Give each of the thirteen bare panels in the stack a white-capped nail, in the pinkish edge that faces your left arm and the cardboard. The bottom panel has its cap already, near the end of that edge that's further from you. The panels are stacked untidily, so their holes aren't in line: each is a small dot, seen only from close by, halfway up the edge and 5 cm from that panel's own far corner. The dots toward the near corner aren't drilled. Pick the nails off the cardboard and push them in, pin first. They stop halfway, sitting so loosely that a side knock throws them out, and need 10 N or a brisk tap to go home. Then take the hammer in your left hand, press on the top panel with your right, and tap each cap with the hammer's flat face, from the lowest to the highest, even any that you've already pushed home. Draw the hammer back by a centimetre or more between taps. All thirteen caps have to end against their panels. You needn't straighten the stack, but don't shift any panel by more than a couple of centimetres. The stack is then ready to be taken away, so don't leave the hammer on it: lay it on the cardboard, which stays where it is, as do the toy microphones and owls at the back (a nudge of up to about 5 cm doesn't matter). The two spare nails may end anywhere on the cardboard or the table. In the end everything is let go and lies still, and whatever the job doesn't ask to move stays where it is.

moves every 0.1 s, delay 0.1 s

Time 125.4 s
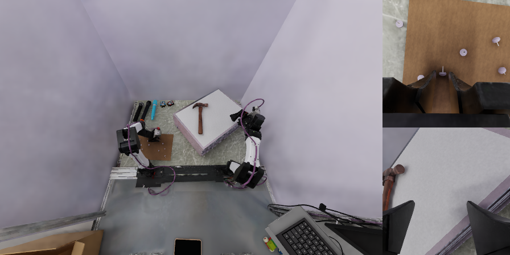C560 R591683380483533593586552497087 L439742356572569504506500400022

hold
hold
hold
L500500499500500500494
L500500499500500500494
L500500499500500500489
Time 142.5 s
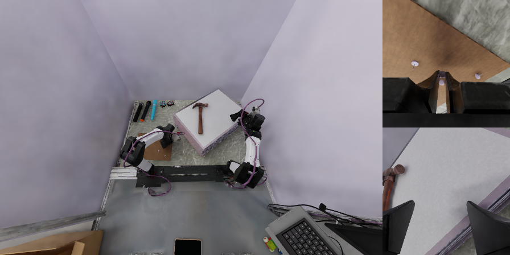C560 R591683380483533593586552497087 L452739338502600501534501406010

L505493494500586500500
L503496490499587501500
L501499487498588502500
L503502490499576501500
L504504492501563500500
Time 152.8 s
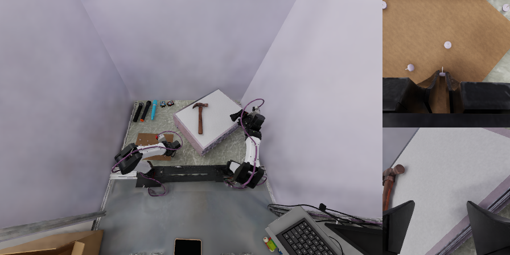C560 R591683380483533593586552497087 L450741338456570556581503559010

L527443532509522498500
L531443542514532498500
L528451545516537500500
L523462544516541502500
L522469543517544503500
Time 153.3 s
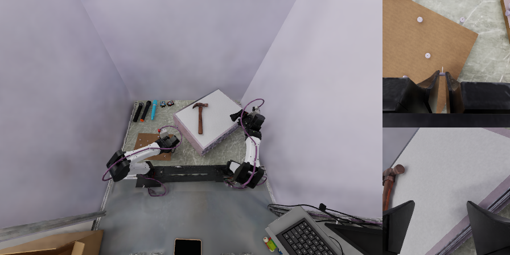C560 R591683380483533593586552497087 L457726347478565573595497531010

L524472542518548503500
L528471543521551501500
L529470543522550499500
L529470542523549498500
L529470539524548496500
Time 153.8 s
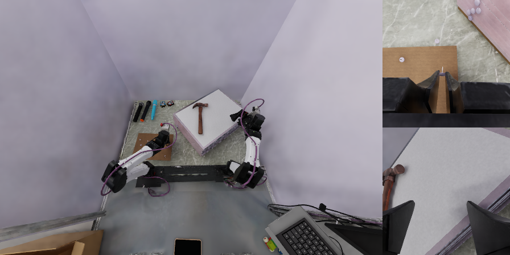C560 R591683380483533593586552497087 L459724359515558580598499482010

L529472537524547495500
L528476534523547494500
L529477531522548493500
L526478535521544491500
L523475542521541490500
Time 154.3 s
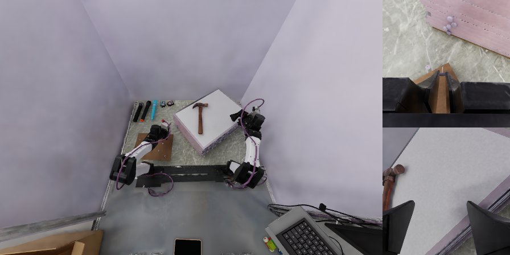C560 R591683380483533593586552497087 L462728368553552567581495441010

L521471544520530490500
L519471539518521492500
L522472529517514495500
L523473526515509496500
L522474524514506497500
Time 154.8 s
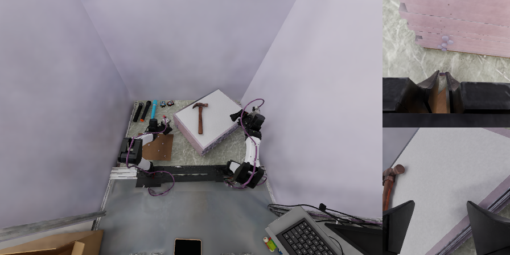C560 R591683380483533593586552497087 L467729379569545556566493425010

L520474522513504497500
L515474521513502497500
L511475520512501497500
L508476519511500497500
L506476518511500497500
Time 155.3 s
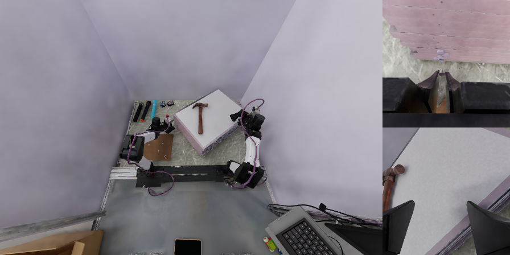C560 R591683380483533593586552497087 L471728381572543555562495422010

L505476517511500497500
L505476516510500497500
L505477516510500497500
L505477516510500497500
L504479514509500497500
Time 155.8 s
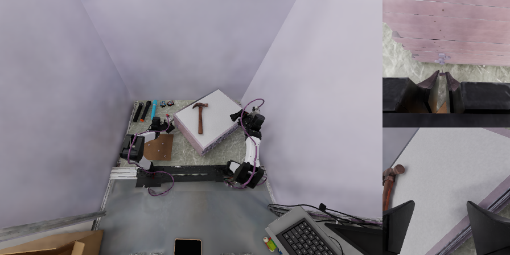C560 R591683380483533593586552497087 L472726382572541556562496422010

L503485510507500498500
L502491506505500498500
L501495503
L501498501
hold
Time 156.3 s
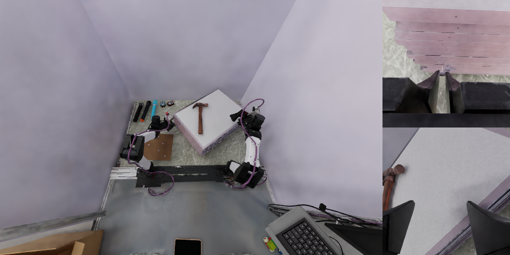C560 R591683380483533593586552497087 L473722386573535559563501422010

L500503497
L500503497
L500503497
L500503497
L500503497
L500503497
L500503497
L500503497
L502504498
L503504499
L503504499
L502503500
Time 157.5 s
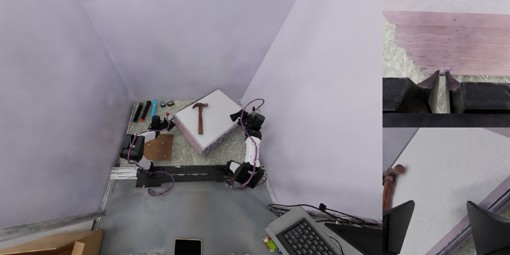C560 R591683380483533593586552497087 L473722385573535558562500422010

hold
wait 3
L500501502
L501500502
L501500502
L500498503
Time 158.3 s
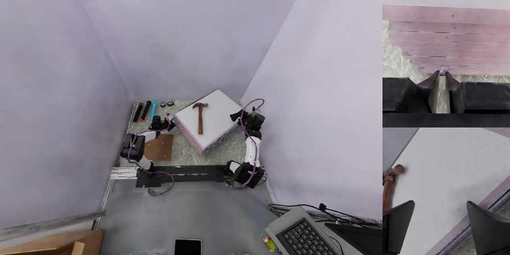C560 R591683380483533593586552497087 L474723385573536558562499421010

L499498503
L499498503
L499498503
L499497503
L499497503
L499497503
L500497503
L500497502
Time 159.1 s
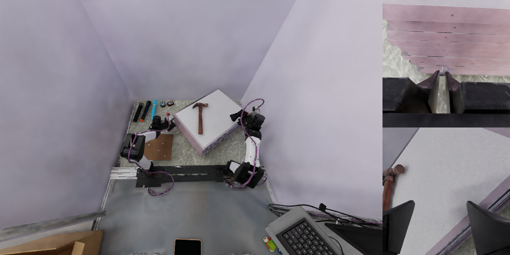C560 R591683380483533593586552497087 L474723385573536558562500422010

L500497502
L500497502
L500497502
L500498501
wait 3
L501500502
L503500503
L503500503
L503500502
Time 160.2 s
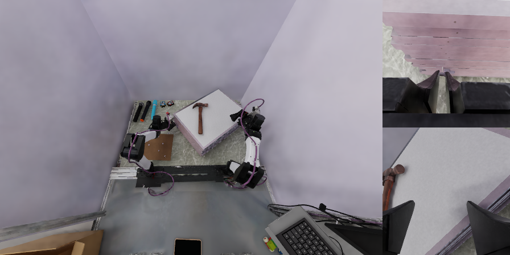C560 R591683380483533593586552497087 L474722387573535559563500422010

L502501500
hold
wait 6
L504500503500500500490
L508500506
L510500508
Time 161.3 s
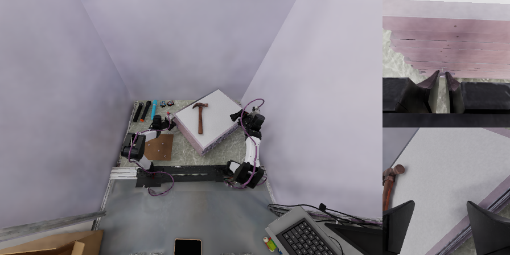C560 R591683380483533593586552497087 L475722387573536558563500422010

L512500509
L511500508
L500500500500500500491
L500500500
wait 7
L501500500500500500514
L500500500500500500510
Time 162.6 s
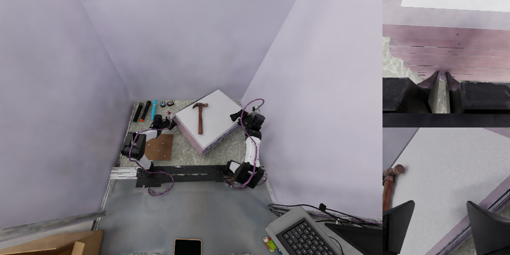C560 R591683380483533593586552497087 L476723388573536558563499422010

L500500500500500500509
L503500497
L503500497
L503501497
L503500497
L503500497
L500498492500504500500
L498496487501507500500
L489494476500511503500
L480493467499513506500
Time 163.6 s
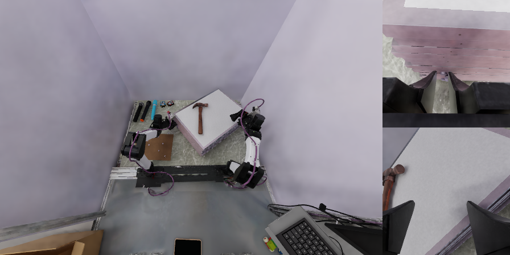C560 R591683380483533593586552497087 L476722387575536556560499420020

L476494464497515511500
L477498463495517513500
L482505464493519515500
L484509464492519516500
L483511461492520518500
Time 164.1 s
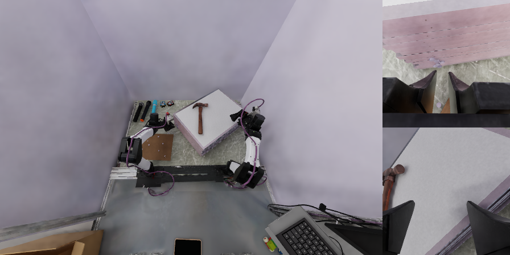C560 R591683380483533593586552497087 L471719378580545540543504410020

L483511459493521519500
L481512456493524521500
L479515453492525523500
L476519445491530528500
L472523439491533533500
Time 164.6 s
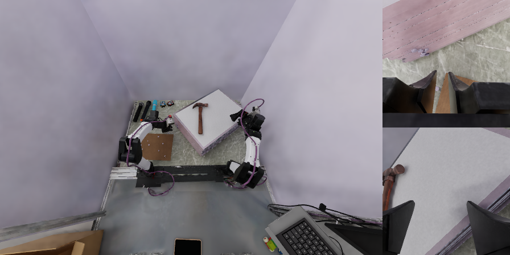C560 R591683380483533593586552497087 L468718369576562518516509402020

L471522431493538537500
L469520426494541539500
L466519425498542540500
L463514427502542540500
L462511430509542538500
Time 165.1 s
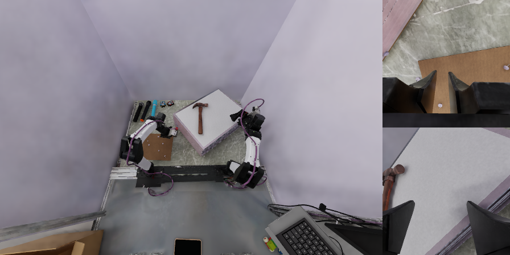C560 R591683380483533593586552497087 L465724350548587490466508406020

L460513430511541537500
L463517434515539534500
L466518440518537531500
L473524453516530522500
L480528468514523515500
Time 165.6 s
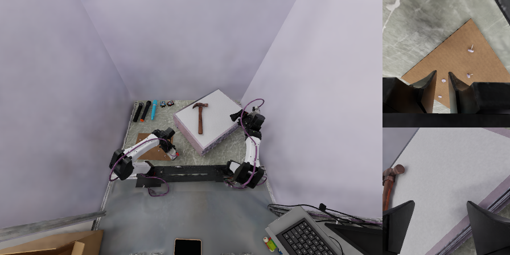C560 R591683380483533593586552497087 L462728325515599494421508439020

L478532483508512512500
L476534491503505512500
L475527494500501511500
L476521495499500510500
L478514495499499509500
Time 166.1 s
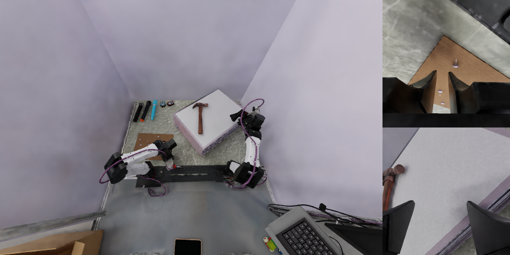C560 R591683380483533593586552497087 L460737320509600498415507448020

L478510495499500509500
L478508495499500509500
L478508495499500509500
L478508494499500510500
L477508494498500510500
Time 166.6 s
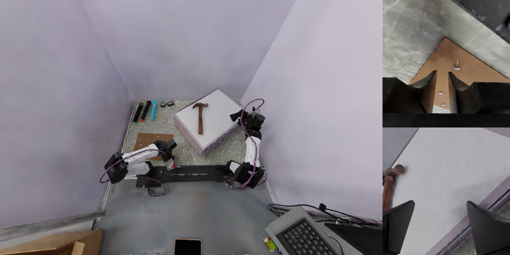C560 R591683380483533593586552497087 L460738321509600499415507448020

L480506494498500509500
L484504495498500507500
L489502496499500505500
L493501497
L497500498
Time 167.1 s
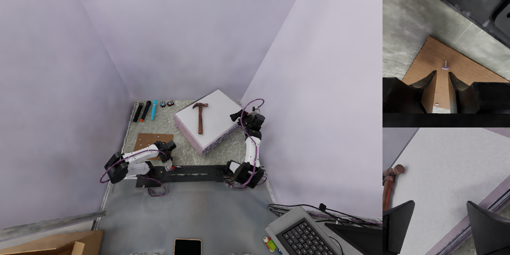C560 R591683380483533593586552497087 L455740319501600498414500448020

hold
hold
hold
L502499501
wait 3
L502499500
hold
hold
L502505500
L503510500
L502512500
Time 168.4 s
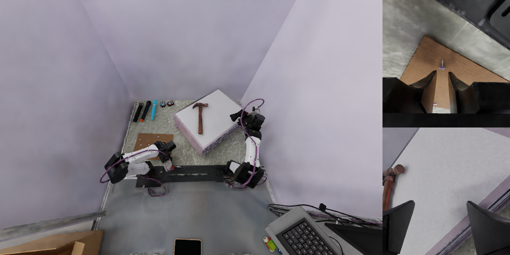C560 R591683380483533593586552497087 L455740319501600498414499448020

L502513500
L503509501
L504505502
L504504502
L503503501
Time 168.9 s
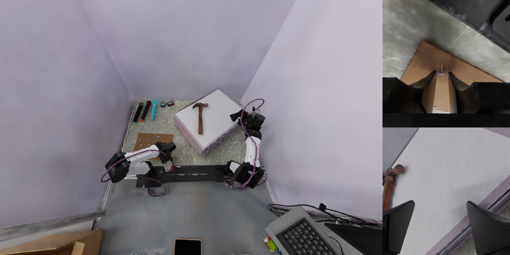C560 R591683380483533593586552497087 L454743319500600498414499448020

L502503500
L502503500
L502503500
L501502500
hold
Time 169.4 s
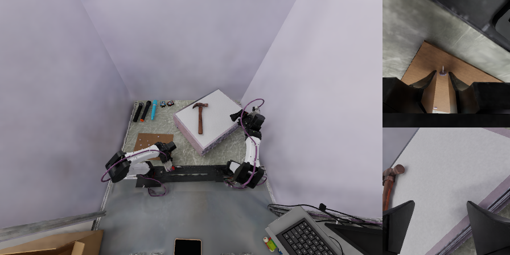C560 R591683380483533593586552497087 L455743319501600498414500448020

hold
hold
hold
L500500499499500500494
L500500499499500499494
L500500499499500500490
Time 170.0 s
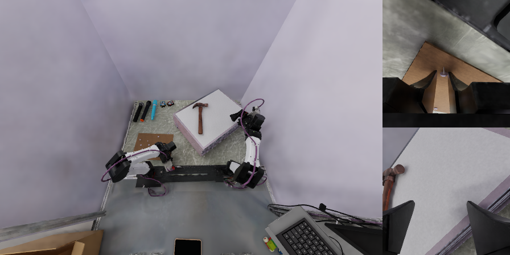C560 R591683380483533593586552497087 L455743319501600498414500448014

L500500500500500500492
L499500500500500500493
L499500500500500500494
L499500500500500500495
L499500500500500500495
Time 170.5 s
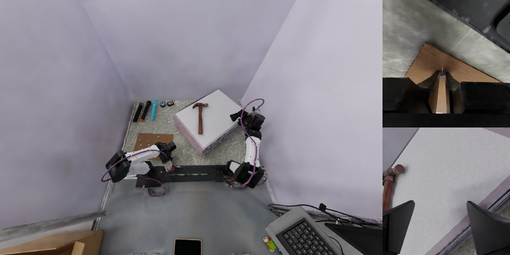C560 R591683380483533593586552497087 L455743319502600498414500448010

L499500500500500500504
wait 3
L498495499500498501500
L497489498499496501500
L499483500500480500500
L501477502502464499500
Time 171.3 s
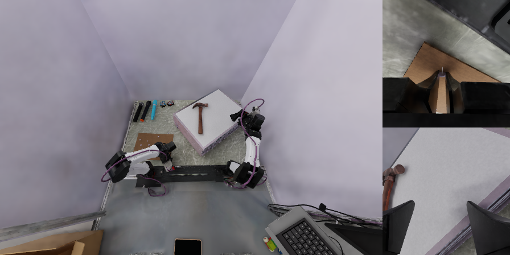C560 R591683380483533593586552497087 L454743318501600497416499446010

L506479505503444498500
L508484506502431498500
L508493508501434498500
L511498512502441498500
L511504512503460498500
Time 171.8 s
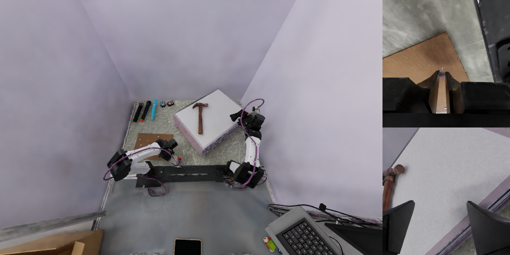C560 R591683380483533593586552497087 L454740318501600497466498406010

L511508511504475498500
L507508509504486499500
L503507506503492500500
L501506504502495501500
L500505504502497501500
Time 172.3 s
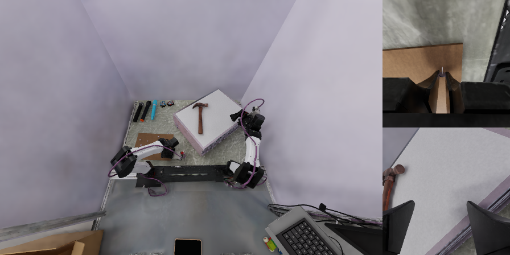C560 R591683380483533593586552497087 L456743319502600498485498401010

L501503505502497501500
L502502505503498500500
L502501505502498500519
L501501505502498500519
L501500505502498501516
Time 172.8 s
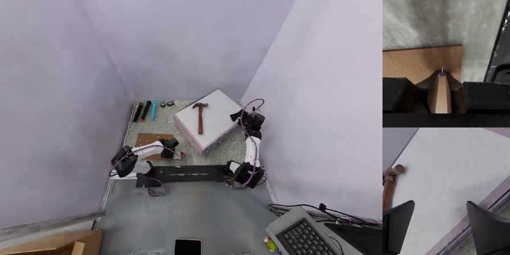C560 R591683380483533593586552497087 L456743319502600498486498401027

L501500505
L501500504
L502499503
L503498503
L501492501
